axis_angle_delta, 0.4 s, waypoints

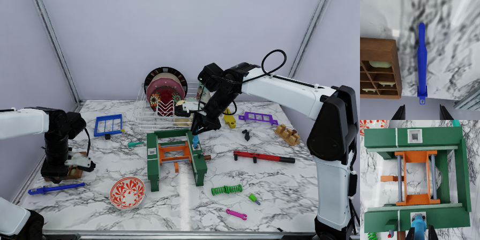R 307 -50 189, -2 49 -87, 100 9 2, 13. L 199 410 79, -6 31 -95, -98 -21 -1, 38. Camera -186 11 652, 77 -1 -64, 0 -100 2

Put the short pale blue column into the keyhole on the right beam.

right position: 0.3 -0.4 -1.1; rotation: 0.00 0.14 -0.99 10.3; gripper: 0.0
left position: 0.0 0.0 0.0; rotation: -0.38 -0.29 -0.88 0.4; gripper: 3.8
